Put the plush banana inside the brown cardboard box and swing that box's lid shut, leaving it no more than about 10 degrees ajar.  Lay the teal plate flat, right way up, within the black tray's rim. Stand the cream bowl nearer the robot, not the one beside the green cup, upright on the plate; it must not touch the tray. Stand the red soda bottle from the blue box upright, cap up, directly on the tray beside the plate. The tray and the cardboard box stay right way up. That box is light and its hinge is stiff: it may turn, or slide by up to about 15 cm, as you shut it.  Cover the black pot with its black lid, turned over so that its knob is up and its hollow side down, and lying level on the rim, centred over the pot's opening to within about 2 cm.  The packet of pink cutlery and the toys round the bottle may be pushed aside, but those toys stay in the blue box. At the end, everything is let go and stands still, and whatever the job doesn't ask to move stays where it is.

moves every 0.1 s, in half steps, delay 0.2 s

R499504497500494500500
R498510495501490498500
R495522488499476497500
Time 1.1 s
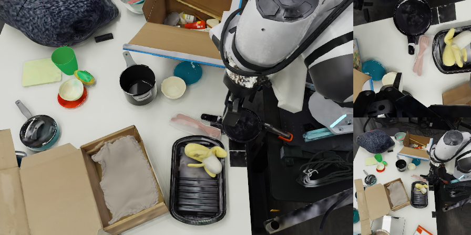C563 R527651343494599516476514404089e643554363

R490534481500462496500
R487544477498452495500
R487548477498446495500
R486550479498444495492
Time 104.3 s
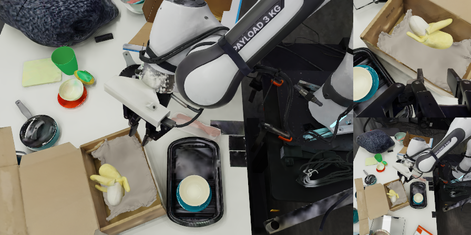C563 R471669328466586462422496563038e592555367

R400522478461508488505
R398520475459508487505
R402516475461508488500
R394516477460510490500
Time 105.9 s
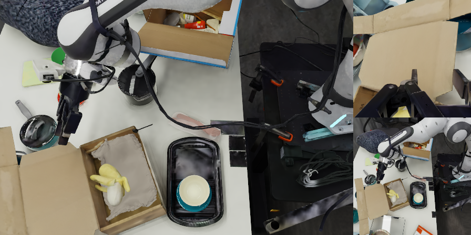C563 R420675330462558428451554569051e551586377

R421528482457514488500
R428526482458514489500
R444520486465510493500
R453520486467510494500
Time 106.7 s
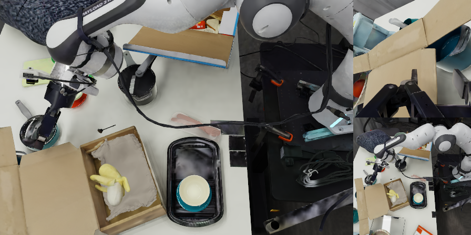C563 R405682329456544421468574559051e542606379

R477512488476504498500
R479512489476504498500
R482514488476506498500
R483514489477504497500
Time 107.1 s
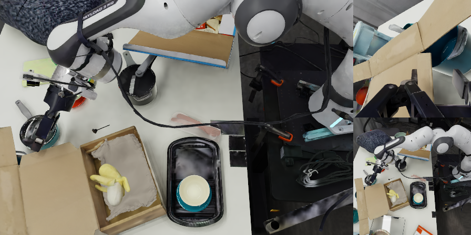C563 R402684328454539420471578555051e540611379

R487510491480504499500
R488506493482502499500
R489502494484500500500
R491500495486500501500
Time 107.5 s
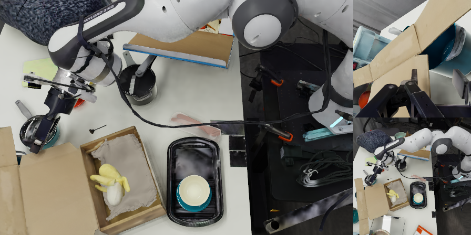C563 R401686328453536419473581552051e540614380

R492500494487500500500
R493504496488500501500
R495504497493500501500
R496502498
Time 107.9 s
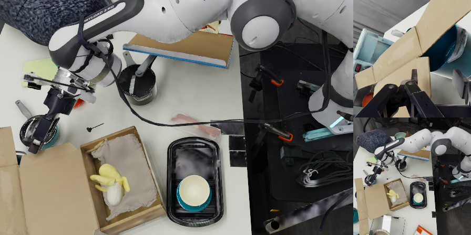C563 R400686327453533418474583549051e539616380

hold
R501496498
R501496498
hold
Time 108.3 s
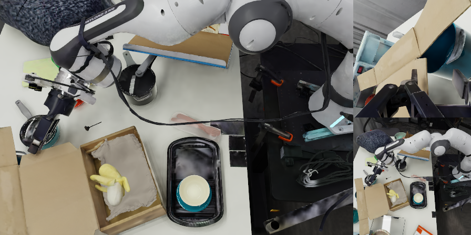C563 R400686327453531417474585546051e539618380

R504502500
R504502500
R505502498
R505502498
R504502500
R504502500
R504502500
R505502498
R504502500
R504502500
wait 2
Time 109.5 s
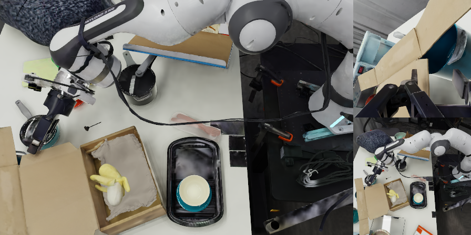C563 R400686327453530417473585546051e539618380

hold
hold
hold
hold
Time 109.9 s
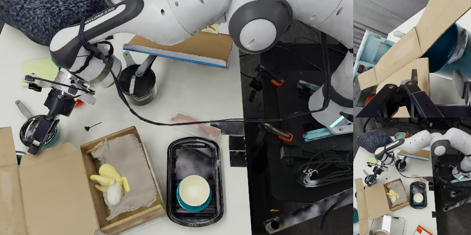C563 R400686327453531417473584546051e539618380

hold
hold
hold
hold
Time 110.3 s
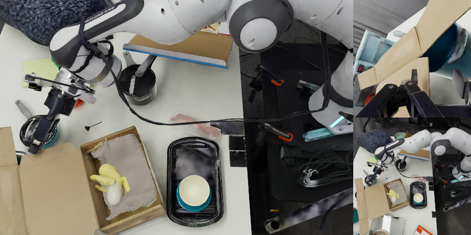C563 R400686327453531417473584547051e539617380

hold
R495500493
R493498487
R488498471
R482496457
R477492447499498502484
R472486442500498504484
R476474455499494515487
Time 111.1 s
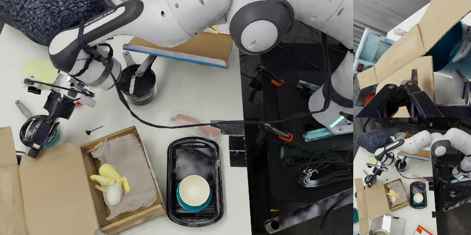C563 R401686323454532417473584547050e539618379

R483466468498492524500
R494454486497488535500
R502442496494482545500
R515430506493476546500
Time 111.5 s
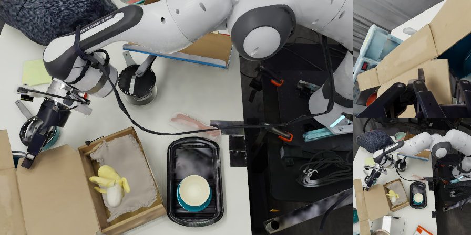C563 R400682316455530416465581547035e539618376

R527424510493470546500
R538426514497466544500
R547432514502462542500
R554442513509460539500
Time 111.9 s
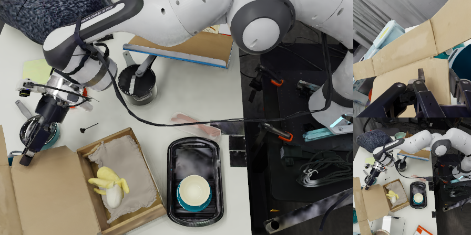C563 R402674316459520411443571542035e539617379

R559450513514458537500
R560458514515458535500
R563466518517458536500
R566476522514460537500
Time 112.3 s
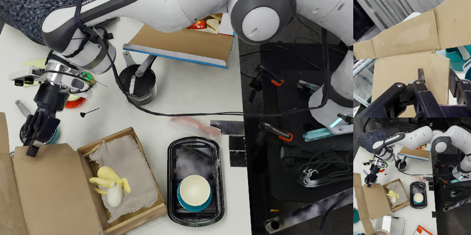C563 R409665318473517405423556532035e540615383

R565482526510462540500
R566490529505462541500
R569496532502462542500
R568504534497464544500
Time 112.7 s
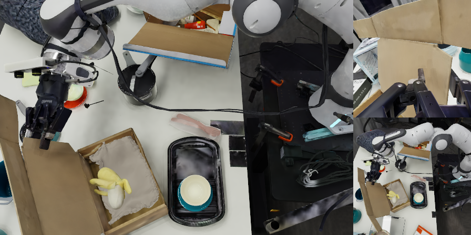C563 R417661320487520403409537520035e541612385

R565506535494466545500
R560512532490468544500
R558518531487470545500
R553528528486472547495
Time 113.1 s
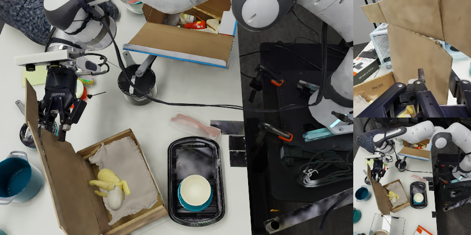C563 R426660324499518402401515504035e541612389

R548534528488472548495
R542540527490474549492
R535542528491476550500
R526542528495478552492
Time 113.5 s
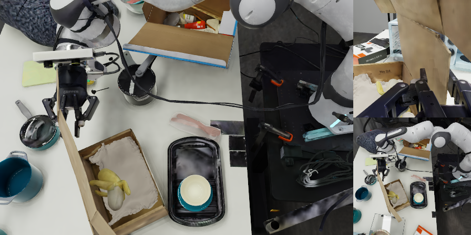C563 R434663328508514401401492491030e542614392

R520544527498480554500
R514544525502482556495
R511542526505484555500
R507540524506484553500
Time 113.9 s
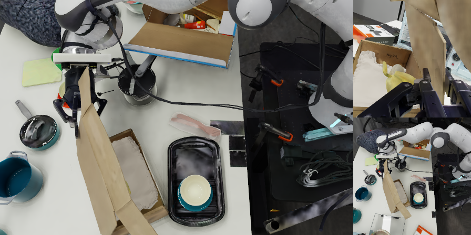C563 R439669330514516402408466481022e541617393

R506540523506484553500
R505538521508482552500
R504536518511482551500
R502532517515480551500
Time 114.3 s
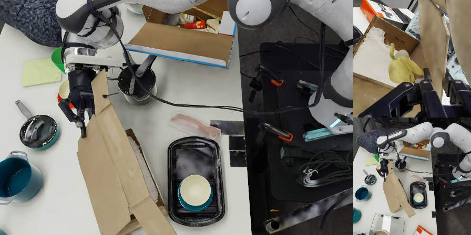C563 R441674332517522404422443473021e542617394

R501526514519480549500
R502520513525478547500
R503516511529478547500
R507516513532478547500
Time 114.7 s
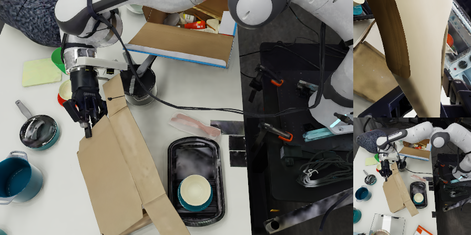C563 R442678334519532407441428464021e542616393

R510516515533476545500
R516516517534474543500
R519518519532472542500
R520520522533470540500
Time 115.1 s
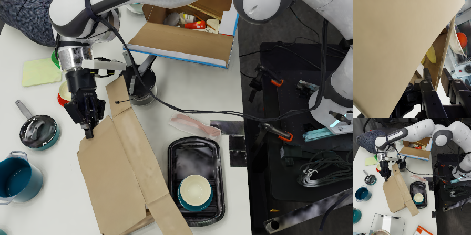C563 R442679334519547414464422449021e543609391

R519522524531470539500
R519524524530466537511
R520526527530464537511
R518528526528462536519
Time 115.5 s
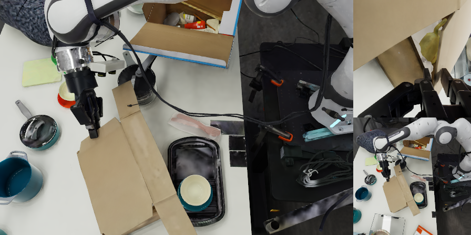C563 R444681336519562424488425435022e545601388

R518528526528460533510
R518528526527460530511
R516528525528460529500
R514522521523468524500
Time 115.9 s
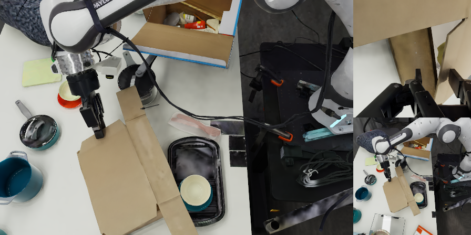C563 R446684338520574436513433427042e547596386

R510518519520474518500
R500506516514484512500
R491498513510490507500
R475490512506494506500
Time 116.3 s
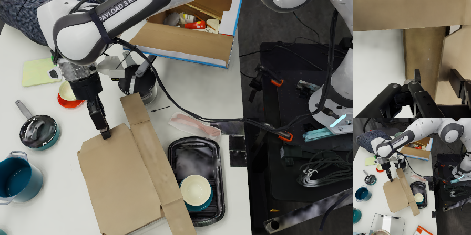C563 R448687340521582446531442424044e548593383

R466484509505496503500
R462482507505496503500
R463484505
R469494504
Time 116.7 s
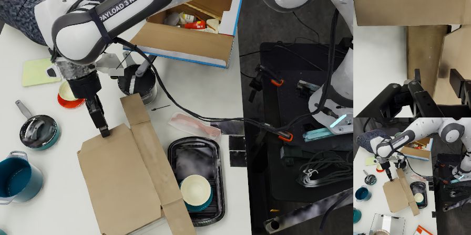C563 R447685341520583448534445424044e548593383

R475504505
R479510505
R482512504
R482512504
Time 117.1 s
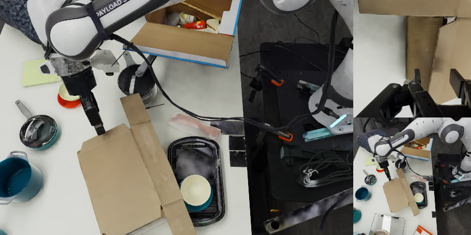C563 R445683341520584449536445424044e547593382

R484510505
R480506503
R478496504
R477486506
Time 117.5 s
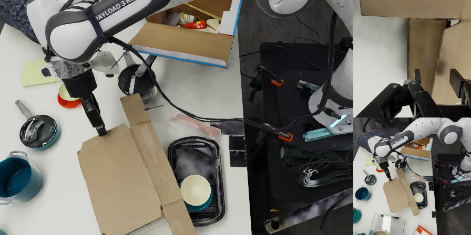C563 R446685341522584450535445424044e546595382

R481480506
R488480505
R495488502
R500496500
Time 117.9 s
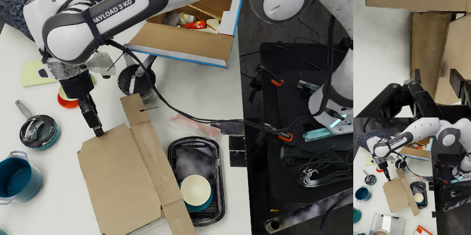C563 R443685341521584450535446423044e545598382

R505502498
R505502498
R505502498
R504502500
R504502500
R504502500
R504502500
R504502500
hold
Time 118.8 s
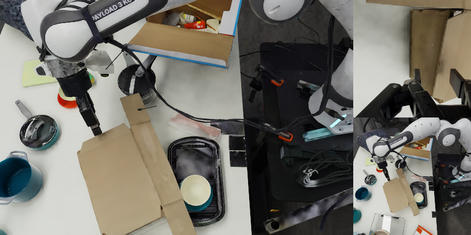C563 R442684341521584450535446423044e545598382

hold
hold
R499496502
R499496502
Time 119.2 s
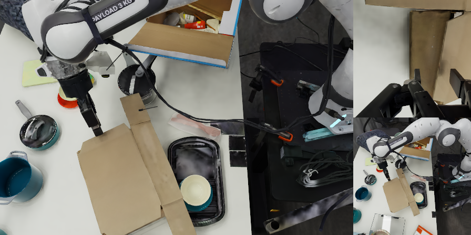C563 R443684341521584450535446423044e545598382

R492490514502506501500
R486484526503512499500
R477472551509522496500
R471464571512528495500
R469462570512528495500
R475456575513530493500
R482454576514532491500
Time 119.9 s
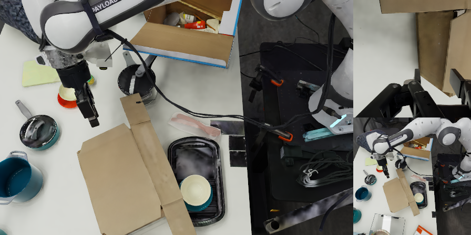C563 R440681349517586452526449418044e546597383

R489456576514532491500
R499454579514534491500
R509452580513534489500
R516456577513532489500
